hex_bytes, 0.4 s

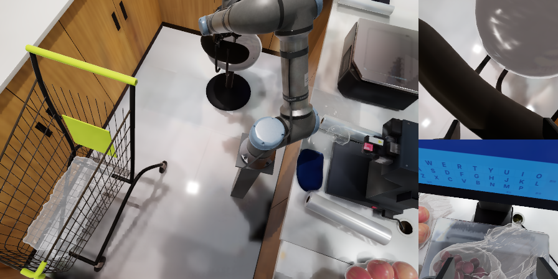R 413 637 -395, 47 88 -11, -22 0 -98, 87. L 93 1072 1022, 0 100 1, 95 0 30, 88. Camera 1048, 0 92 40, 100 0 0

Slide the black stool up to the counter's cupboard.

8008008008008008000157FC7317FF7F78118DD004
